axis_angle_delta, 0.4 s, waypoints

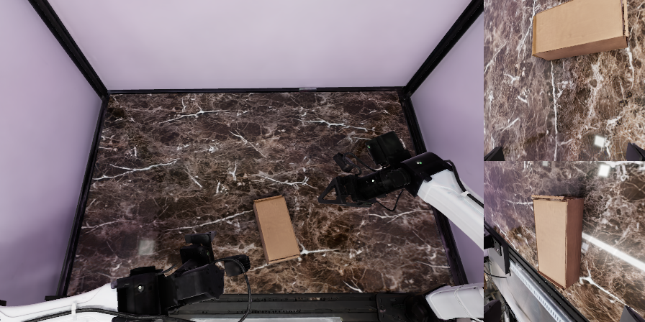R 267 -178 164, -8 66 -75, 12 -74 -66, 91. L 134 125 174, 51 -39 -77, -86 -19 -48, 91. Camera 40 58 908, 42 0 -91, -1 -100 -1

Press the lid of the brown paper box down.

right position: -1.4 -0.8 0.6; rotation: -0.12 0.76 0.64 2.7; gripper: 9.2
left position: 0.1 1.4 0.1; rotation: 0.89 -0.01 -0.45 2.2; gripper: 9.2
